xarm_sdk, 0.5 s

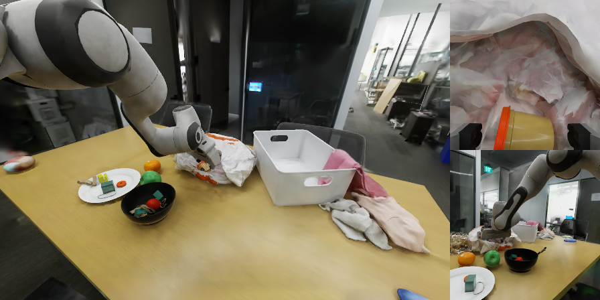R 724 31 57, 29 -13 -95, -35 -94 2, 78. Camera 102 -313 477, 83 33 -45, 37 -93 0
arm.set_servo_cartesian([724.1, 31.5, 56.7, 178.9, -18.5, -20.3])
arm.set_gripper_position(850)

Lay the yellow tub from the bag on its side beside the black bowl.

arm.set_servo_cartesian([726.7, 29.2, 40.0, 179.7, -20.2, -20.6])
